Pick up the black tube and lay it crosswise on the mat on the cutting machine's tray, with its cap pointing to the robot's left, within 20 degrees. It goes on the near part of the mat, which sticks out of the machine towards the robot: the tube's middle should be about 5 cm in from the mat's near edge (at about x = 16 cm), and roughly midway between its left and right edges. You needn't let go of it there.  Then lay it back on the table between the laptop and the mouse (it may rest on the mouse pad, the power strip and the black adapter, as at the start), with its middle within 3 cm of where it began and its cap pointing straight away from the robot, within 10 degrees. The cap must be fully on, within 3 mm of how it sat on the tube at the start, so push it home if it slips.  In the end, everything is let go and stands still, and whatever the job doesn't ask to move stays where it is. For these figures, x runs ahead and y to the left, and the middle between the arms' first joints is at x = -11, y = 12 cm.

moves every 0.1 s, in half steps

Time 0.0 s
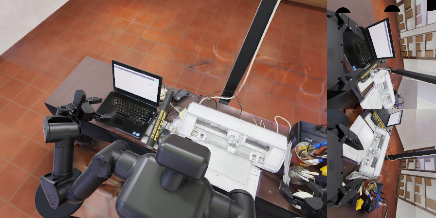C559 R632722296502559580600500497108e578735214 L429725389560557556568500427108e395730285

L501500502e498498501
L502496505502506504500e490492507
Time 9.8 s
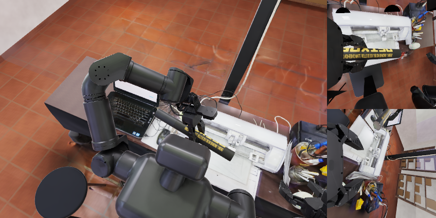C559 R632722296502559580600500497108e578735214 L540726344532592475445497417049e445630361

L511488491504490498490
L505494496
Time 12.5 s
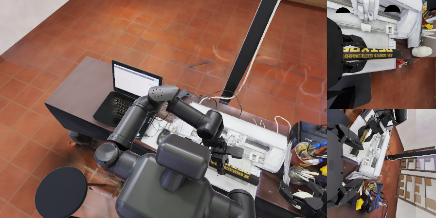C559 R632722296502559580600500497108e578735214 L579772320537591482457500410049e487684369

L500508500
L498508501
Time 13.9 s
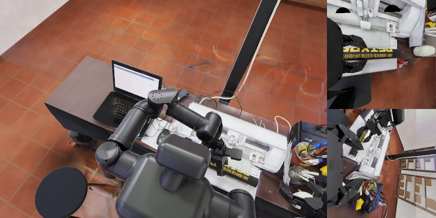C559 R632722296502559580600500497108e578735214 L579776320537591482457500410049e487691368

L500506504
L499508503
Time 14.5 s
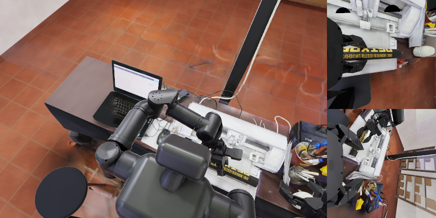C559 R632722296502559580600500497108e578735214 L580776320538591482457500410049e487692368

hold
hold
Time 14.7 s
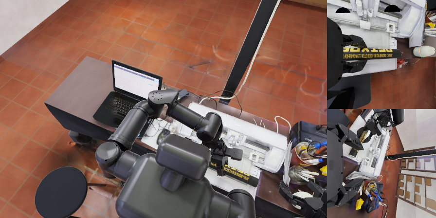C559 R632722296502559580600500497108e578735214 L580776320537591482457500410049e487692368

hold
L489480505500504500490
L480458509501506502490
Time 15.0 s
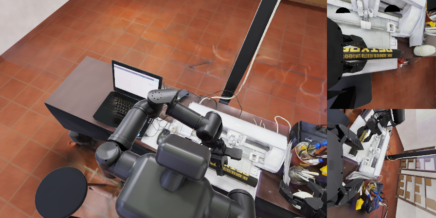C559 R632722296502559580600500497108e578735214 L578774320536591482456499410049e486690369

L463446521500514500490
L447448528500522500490
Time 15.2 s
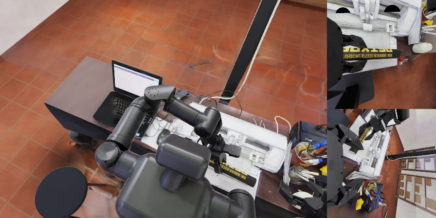C559 R632722296502559580600500497108e578735214 L573769322534591479450498413049e482686371

L436452539501524502490
L433452536501526502490
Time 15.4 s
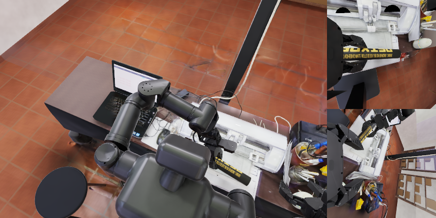C559 R632722296502559580600500497108e578735214 L568765324532592476445498417049e478682373

L433450541501528502490
L428448540499530503490
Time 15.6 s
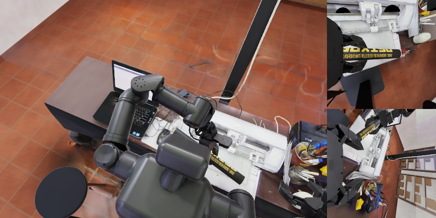C559 R632722296502559580600500497108e578735214 L561760328528592472436496423049e472676376

L428446545499532503490e428448514
L425446548501534502490
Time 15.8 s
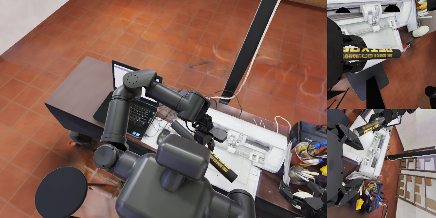C559 R632722296502559580600500497108e578735214 L552753334522592468425495434049e463670377

L427446548502534504490
L427448548500536504490
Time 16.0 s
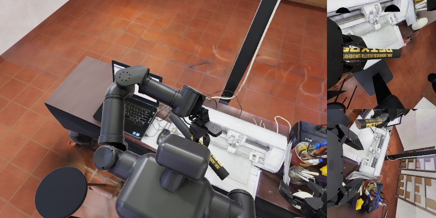C559 R632722296502559580600500497108e578735214 L544748338516592465417493444049e456665378

L432450550500536504490
L434452553500534504490
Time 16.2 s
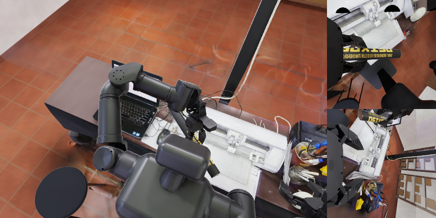C559 R632722296502559580600500497108e578735214 L536743343509592462410491456049e451662377

L438450553502534504490
L439452555502536504490
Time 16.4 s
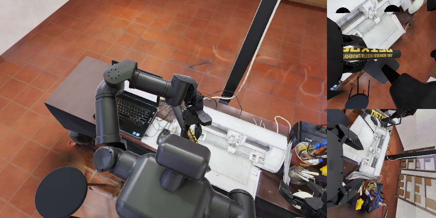C559 R632722296502559580600500497108e578735214 L530738348502592462406490469049e447660377

L440452553500536504490
L441452554500534504490
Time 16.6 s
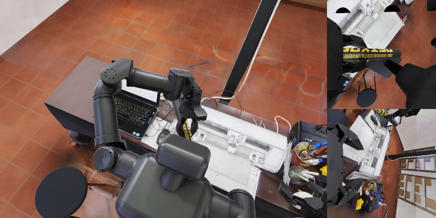C559 R632722296502559580600500497108e578735214 L525734351497592461403488479049e445660377

L443454554499534503490
L445454553499534503490
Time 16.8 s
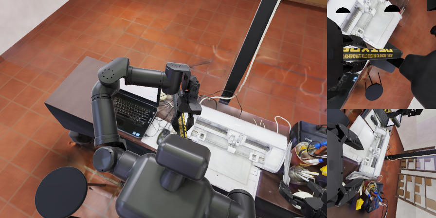C559 R632722296502559580600500497108e578735214 L517728358489592462401486495049e442660377

L454462544499528503490e496482495
L463470536501524502490e499476494
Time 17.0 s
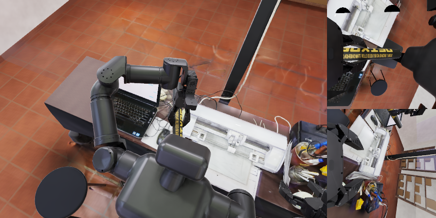C559 R632722296502559580600500497108e578735214 L512724362484591463401485505049e442658376

L479482522503512503490
L494494507
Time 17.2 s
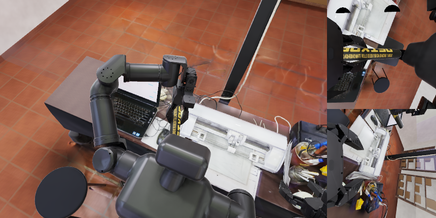C559 R632722296502559580600500497108e578735214 L511723363482592464402484508049e442657376

hold
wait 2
L500506504e503504501
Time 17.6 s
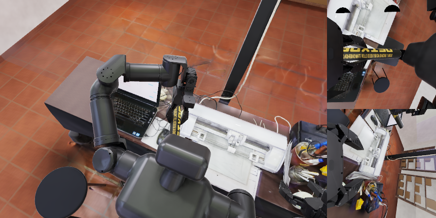C559 R632722296502559580600500497108e578735214 L511723364482592464402484508049e442657376

L503522521499504498490e509514505
L504548544499506498490e519528509
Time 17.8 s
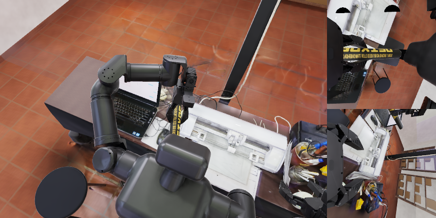C559 R632722296502559580600500497108e578735214 L511724365482592465402485510049e443658376

L499574562500508500490e527540512
L489594570502510499490e532550512
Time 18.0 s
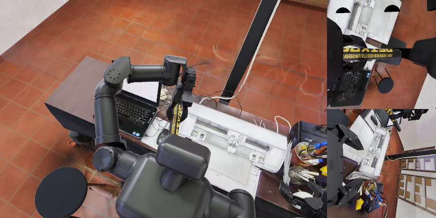C559 R632722296502559580600500497108e578735214 L511733373482592466402486514049e446663377

L476610574503512501490e533558511
L460618572502514505490e537564510
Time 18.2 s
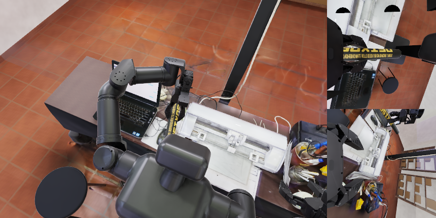C559 R632722296502559580600500497108e578735214 L508744381480593469403485519049e450668379

L447620567502516510490e537568505
L435614557501518513490e536568502
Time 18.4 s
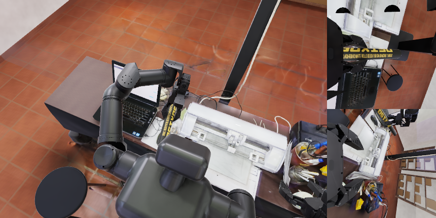C559 R632722296502559580600500497108e578735214 L504753386476593471404483524049e452673379

L431602546501518513490e530562500
L435584535501516513490e525554498
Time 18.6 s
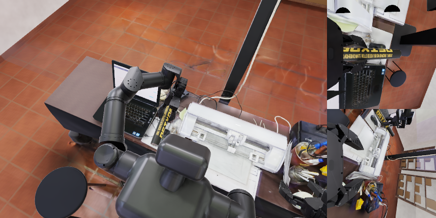C559 R632722296502559580600500497108e578735214 L497764391470592473407479531049e455679379

L445562524499512512490e518542496
L465536511499508507490e512528497
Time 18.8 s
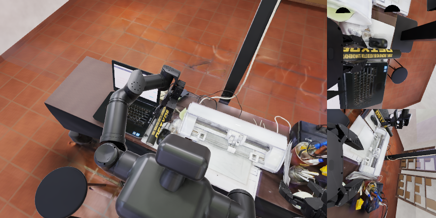C559 R632722296502559580600500497108e578735214 L492770393465590474410476535049e458684379

L483516505e502510499
L496504502
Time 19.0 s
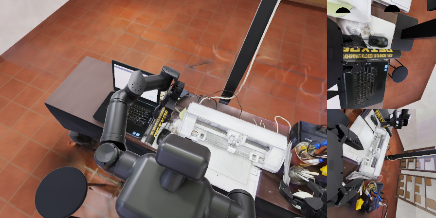C559 R632722296502559580600500497108e578735214 L490772394464590475411474537049e458685379

hold
hold
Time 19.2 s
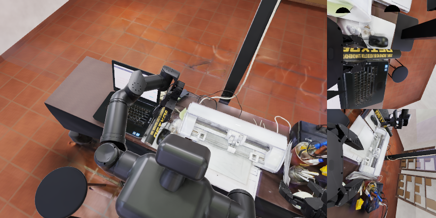C559 R632722296502559580600500497108e578735214 L490772394464590475411474536049e458685379

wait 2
L496510500500498500490
L494518501500494500490
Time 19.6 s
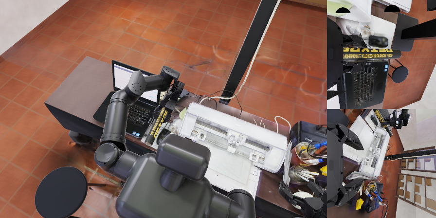C559 R632722296502559580600500497108e578735214 L490773394464590475410474536049e458686379

L490520502500494500490
L491514504500494500490e508496499
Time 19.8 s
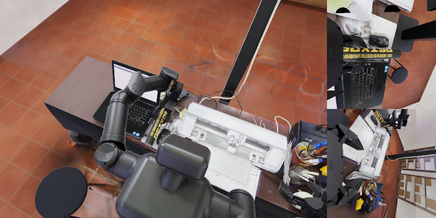C559 R632722296502559580600500497108e578735214 L489774394465590474410475534049e458686378

L495514502e513494499
L494510507
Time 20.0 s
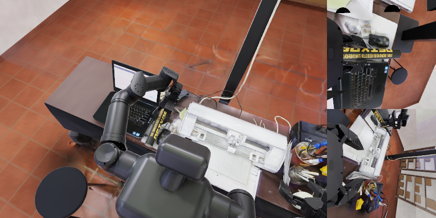C559 R632722296502559580600500497108e578735214 L489776394465590473409475533049e459686378

L495512504
L496512502
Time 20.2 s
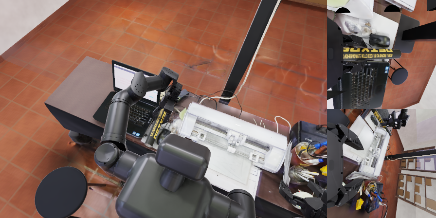C559 R632722296502559580600500497108e578735214 L489777395465590473409475533049e459686378

L497512499501498502490
L498510501
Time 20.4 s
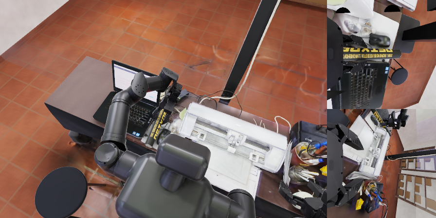C559 R632722296502559580600500497108e578735214 L488778394465590473409474532049e460687378

L498510501
L498508501
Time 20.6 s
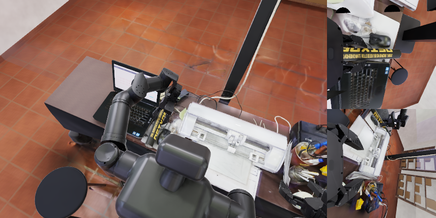C559 R632722296502559580600500497108e578735214 L488779394465590473409474532049e460688378

L498508501
L498506501
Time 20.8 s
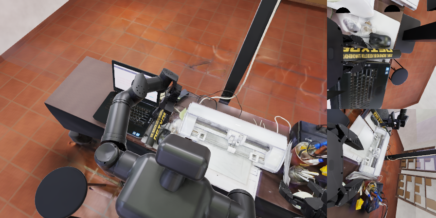C559 R632722296502559580600500497108e578735214 L488780395465590473409474532049e460688378

L498506501
L500506500e510498498
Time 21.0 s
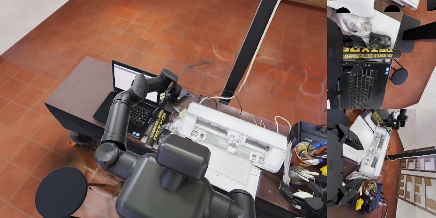C559 R632722296502559580600500497108e578735214 L488780395465590473409474532049e460688378

L500506500e513498499
L497502503
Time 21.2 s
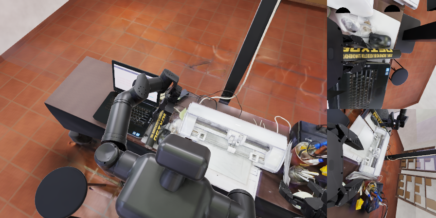C559 R632722296502559580600500497108e578735214 L488781394465590473409474532049e462688378

L498502505
L501504502
